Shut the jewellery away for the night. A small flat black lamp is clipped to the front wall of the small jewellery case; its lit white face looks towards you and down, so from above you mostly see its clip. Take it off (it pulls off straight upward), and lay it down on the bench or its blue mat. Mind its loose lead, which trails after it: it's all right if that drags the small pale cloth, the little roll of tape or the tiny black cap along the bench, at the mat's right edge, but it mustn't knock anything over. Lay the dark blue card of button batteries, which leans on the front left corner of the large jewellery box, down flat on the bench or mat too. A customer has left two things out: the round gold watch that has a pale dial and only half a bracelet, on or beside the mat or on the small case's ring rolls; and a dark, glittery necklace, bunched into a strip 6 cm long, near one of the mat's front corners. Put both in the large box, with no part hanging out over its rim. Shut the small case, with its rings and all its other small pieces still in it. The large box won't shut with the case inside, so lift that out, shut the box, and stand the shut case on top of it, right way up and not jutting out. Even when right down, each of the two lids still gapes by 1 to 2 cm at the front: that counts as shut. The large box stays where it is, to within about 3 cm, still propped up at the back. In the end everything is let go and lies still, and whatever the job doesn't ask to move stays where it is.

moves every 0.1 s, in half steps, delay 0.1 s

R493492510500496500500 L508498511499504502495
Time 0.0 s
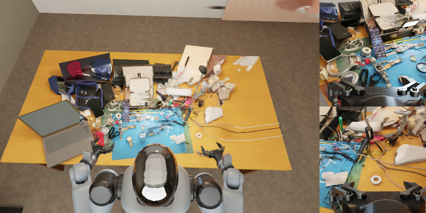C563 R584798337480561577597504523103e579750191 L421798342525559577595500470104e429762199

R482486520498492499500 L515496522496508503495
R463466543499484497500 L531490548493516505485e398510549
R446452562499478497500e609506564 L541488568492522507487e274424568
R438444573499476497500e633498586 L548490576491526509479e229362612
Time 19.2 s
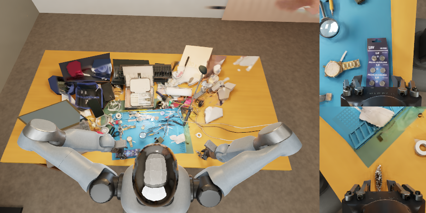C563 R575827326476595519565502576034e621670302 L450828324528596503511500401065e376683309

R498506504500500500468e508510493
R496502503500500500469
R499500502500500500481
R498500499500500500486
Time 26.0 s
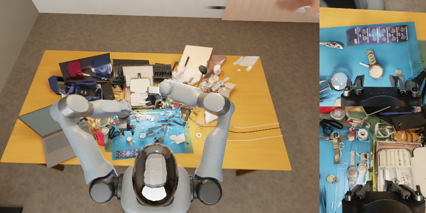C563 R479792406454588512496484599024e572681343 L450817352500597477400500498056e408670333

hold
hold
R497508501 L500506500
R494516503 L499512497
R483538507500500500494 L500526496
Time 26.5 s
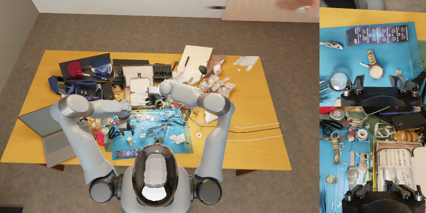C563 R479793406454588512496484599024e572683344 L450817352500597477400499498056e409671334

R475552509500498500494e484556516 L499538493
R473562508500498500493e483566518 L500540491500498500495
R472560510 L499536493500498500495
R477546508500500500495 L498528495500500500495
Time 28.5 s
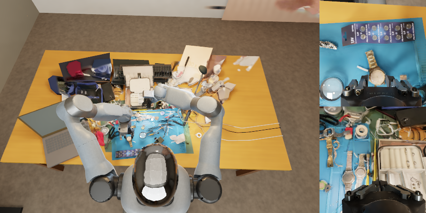C563 R471805408455588511495485599003e568698348 L450827349500597477400499497037e409677337

R500450488 L500438513503496499490
R506448485 L499434522503490499490
R522442471 L499422552504478497490
R536440458 L499412577505470496490
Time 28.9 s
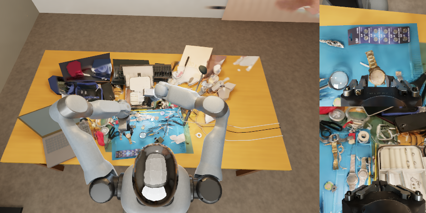C563 R472798405455588511496485599003e573695346 L450817352501598478400500493037e408670333

R549444452 L494412604507464495490e480474471
R552448446502502501498 L495418606507462495490e480486478
R557458445502508501498 L497432614507460495490
R562466445502508501498 L499444620507458495490
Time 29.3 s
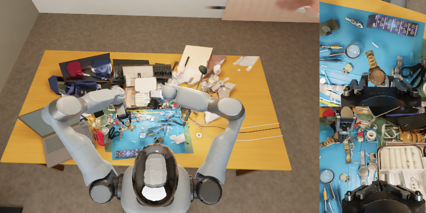C563 R485787395455588513498485599003e589686338 L450799370511598482406504465037e405665328

R567474443500510500498e565456447 L492466628507456495490e499528518
R573482446500514500498e562454440 L490482631507456495490e497544526
R577484446502514501498 L491492634508452493490
R577486446500514500498 L493492638508452493490
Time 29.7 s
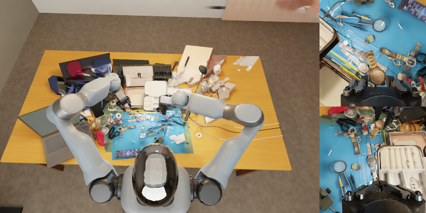C563 R500782384456588517508484598003e603679327 L449794395519598490423509437037e406670332

R572486448500514500498e556472430 L493496635507454495490
R568486450502514501498e548468428 L489498633507454495490
R551488464503510499498 L493506621507458495490e527566538
R531492476 L493514613506462497490e530572537
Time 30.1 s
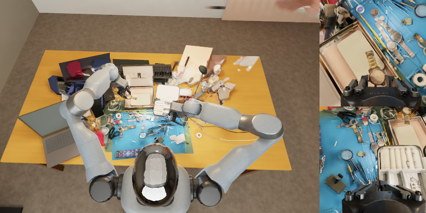C563 R515780374458588522518485597003e615675314 L448794421524597502449514415037e413681340

R512492491 L504528589505470496490
R504496500e486468497 L506536572505478496490
R501496503e477460501 L502530547504486497490
R503496506 L501518532503490499490
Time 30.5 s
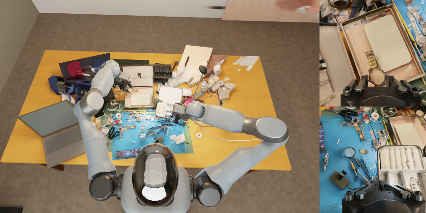C563 R517780372458588522519485597003e616672310 L449801436525596509467517407037e420694346

R502496505 L503502520
R500496504 L502496508
R500496504 L501494503
R500496504 L504494502
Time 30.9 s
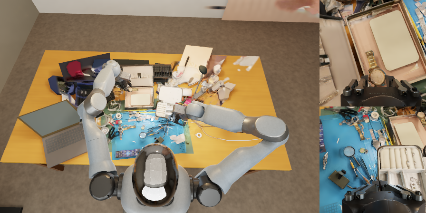C563 R517780372458588522519484597003e615670310 L449803439525596511470518406037e422697347

L504494502
L504494502
L502496501
L502496501
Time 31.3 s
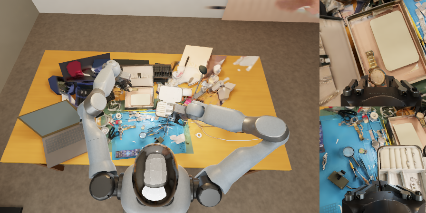C563 R517779372458588523519484597003e615670310 L449803439525596511470518406037e422697347

hold
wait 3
L499506502
L501514503
L503532504
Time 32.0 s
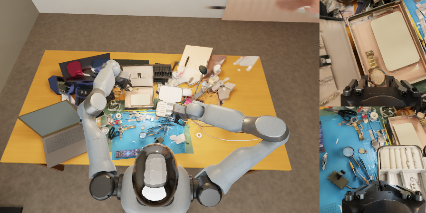C563 R517779372458588523519484597003e615670310 L449803440525596511470519406037e422697347

L506544506
L503540504
L500530504
L502518505
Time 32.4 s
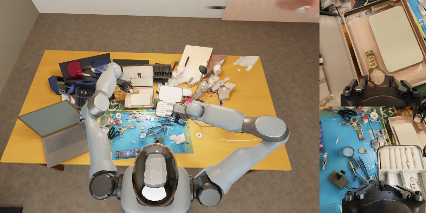C563 R517779372458588523519484597003e615670310 L450810440525596510470518406037e424703349

L504514502
L502508501500498500514
L502504501500498500506
L502504501
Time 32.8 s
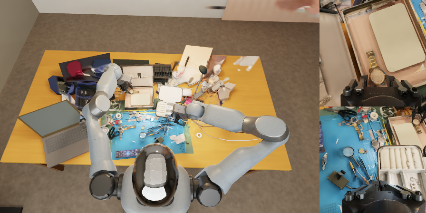C563 R517779372458588523519484597003e615670310 L450812441525596511471518406042e424705349

L501504498
L501504498
L501504498
L501504498
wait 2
L501494498
L501486498
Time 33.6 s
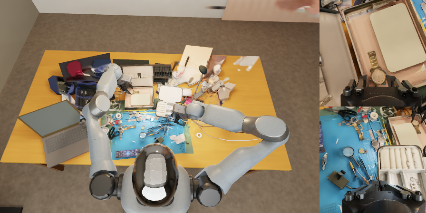C563 R517779372458588523519484597003e615670310 L450812441525596511471518406043e424704349

L501460498
L496442498
L502436480
L510444457498500499500
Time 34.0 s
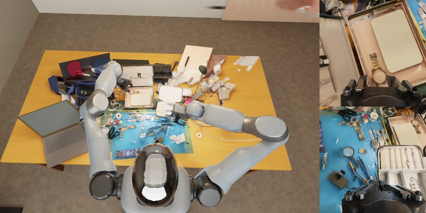C563 R517779372458588523519484597003e615670310 L450804440525596511471518406043e422698347

L523456417495500497500
L531466389493498496500
L535480369490498497500
L539488369490498497500e433454448
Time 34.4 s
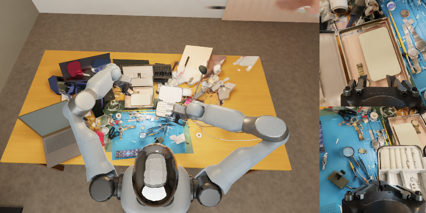C563 R517779372458588523519484597003e615670310 L453796427526596510474517405043e412684341

L537498370492500498500e436472449
L538504372493500496500
L538512371493500496500
L533520372492498498500
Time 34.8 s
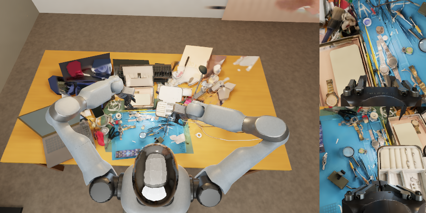C563 R517779372458588523519484597003e615670310 L461796398528596505477512403043e399676330

L532524370490498497500
L531524371491498495500e456510464
L529524372493498496500e456516467
L533522372493498496500
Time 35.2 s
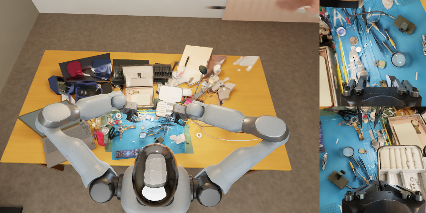C563 R517779373458588523519484597003e615670310 L466801373529596501480507402043e391676323

L534524375493498496500
L531526380492498498500
L531532389492498498500
L531536401495498497500
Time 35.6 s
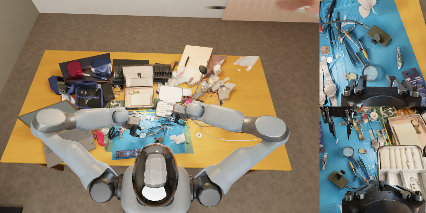C563 R517779373458588523519484597003e615670310 L473807350531595497483503401043e386679320

L526542419495498497500
L527544430495500497500e524512531
L519532456e533498532
L509520471
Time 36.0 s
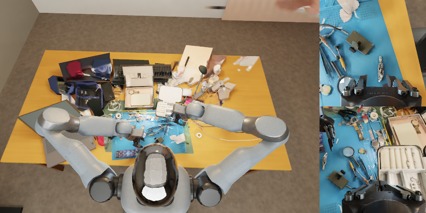C563 R517779373458588523519484597003e615670310 L478814336533594496485501401043e387683323

L504510489
L501504494
hold
hold
